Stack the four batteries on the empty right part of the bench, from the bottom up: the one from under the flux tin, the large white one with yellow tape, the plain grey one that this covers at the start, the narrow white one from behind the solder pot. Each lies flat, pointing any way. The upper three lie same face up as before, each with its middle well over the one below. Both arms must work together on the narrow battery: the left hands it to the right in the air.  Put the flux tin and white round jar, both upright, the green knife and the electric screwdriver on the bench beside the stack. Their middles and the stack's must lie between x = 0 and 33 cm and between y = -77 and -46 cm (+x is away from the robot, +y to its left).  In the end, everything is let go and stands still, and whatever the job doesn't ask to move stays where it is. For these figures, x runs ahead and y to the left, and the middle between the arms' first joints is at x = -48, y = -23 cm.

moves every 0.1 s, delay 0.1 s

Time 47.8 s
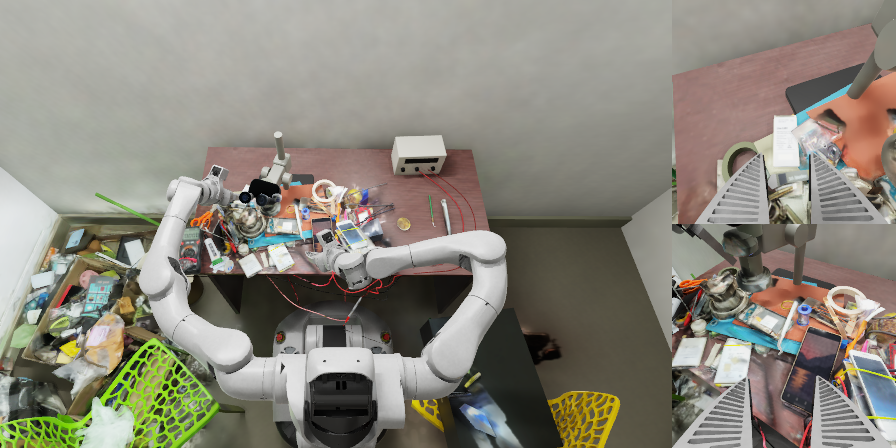C561 R491814398468578554586500551072e600732351 L410824457518585550593502465049e398727335

R430511486503497501500
R433521486e425498517
R433524488
R435526489
R438529488500499501500
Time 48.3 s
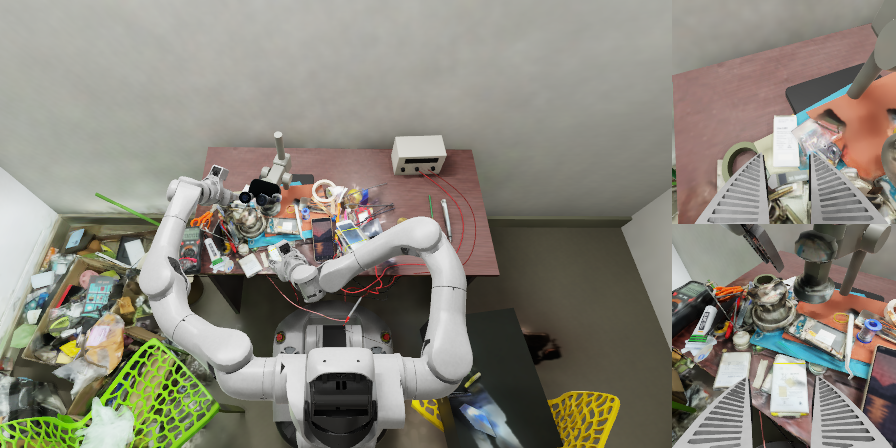C561 R458821394465575557585499553072e566729361 L410824457518585550593502465049e398727335

R447526489e446517490
R454522490e453510488
R467514493
R477510494
R491507495
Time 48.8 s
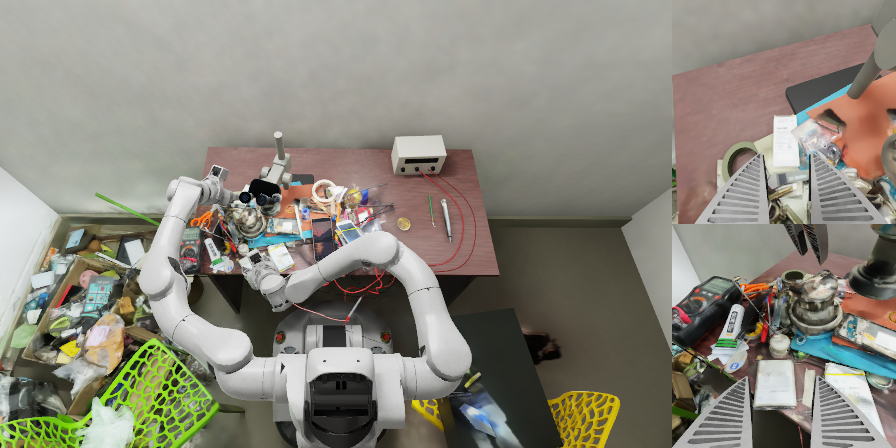C561 R436831391464574557584500554072e545737357 L410824457518585550593502465049e398727335

R498504496e494497499
R501503498e497496500
hold
hold
hold
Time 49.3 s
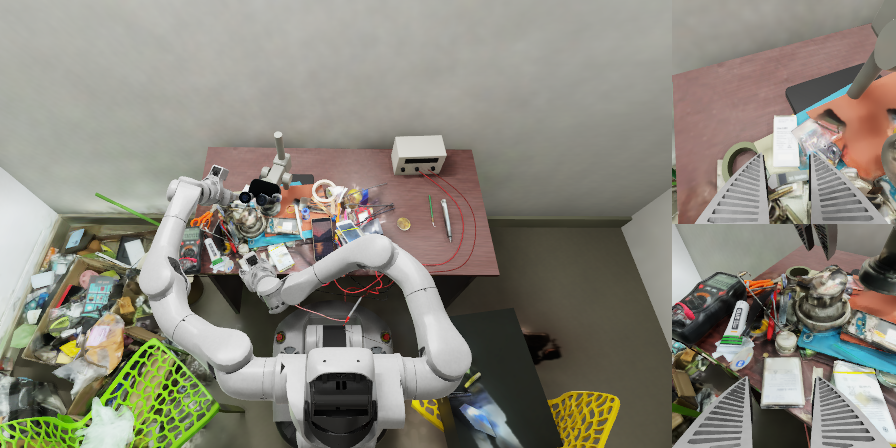C561 R434832390464574556584499554072e542738356 L410824457518585550593502465049e398727335

hold
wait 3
R497510505
R493519511
R491527512
R490527511
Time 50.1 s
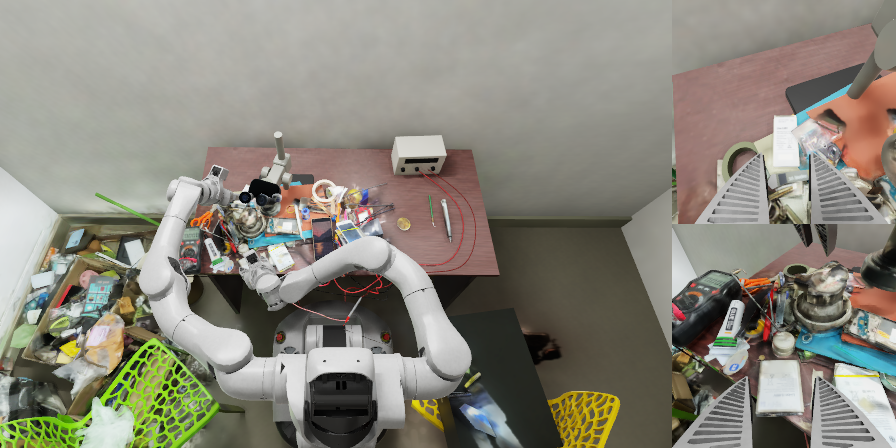C561 R433837394465574557585500553072e540740354 L410824457518585550593502465049e398727335

R492522508
R493517505
R495512502
R496509501
R497506500e501512496
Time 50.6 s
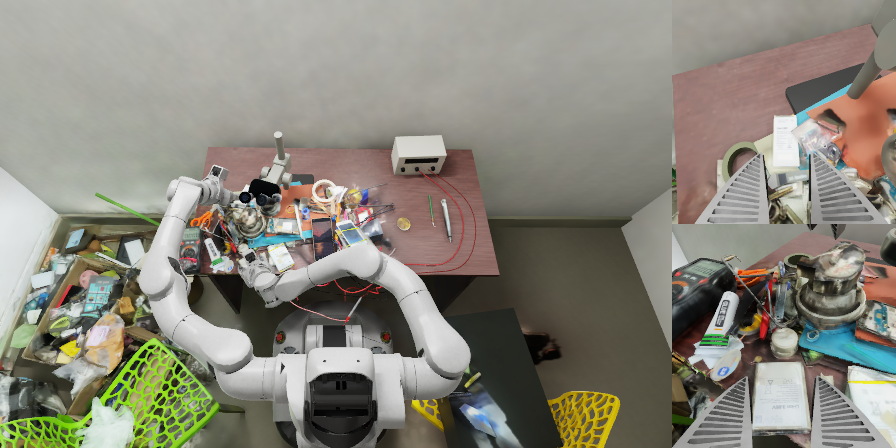C561 R430845398465575556585500553072e537746351 L410824457518585550593502465049e398727335

R498505500e502512496
R501505500
R501503501
R500501501501500500478
R500501500501500500478
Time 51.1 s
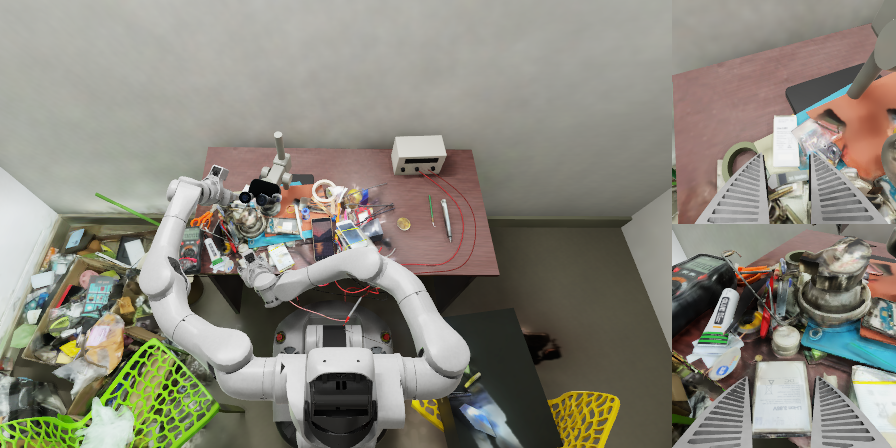C561 R429846398465575556584500554067e537749350 L410824457518585550593502465049e398727335

R500500499500500500489
R500500499500499500489
R500501499500499500489
R502499496
R504496492
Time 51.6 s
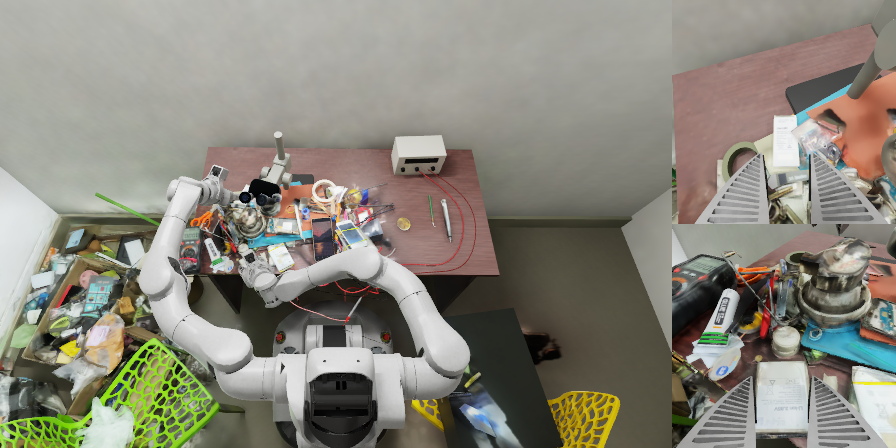C561 R429846398464574556584499554062e538749350 L410824457518585550593502465049e398727335

R504484492
R502472495
R501471498e505488506
R502477500e504490505
R502489501
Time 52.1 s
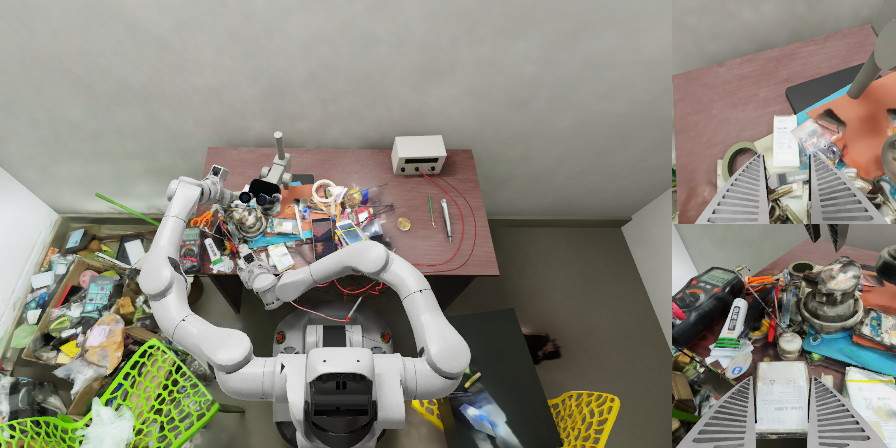C561 R430838394464574556584500554062e540745353 L410824457518585550593502465049e398727335

R501495501
hold
hold
hold
hold
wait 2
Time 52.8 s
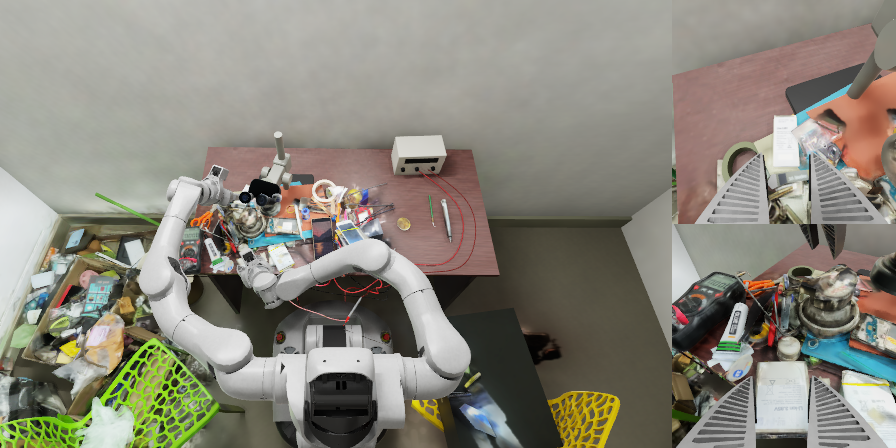C561 R430836394464574556584499554062e541743354 L410824457518585550593502465049e398727335

hold
R511495500
R521490501
R538480504
R549473504
R557468506e550458515
R561466508e552453510
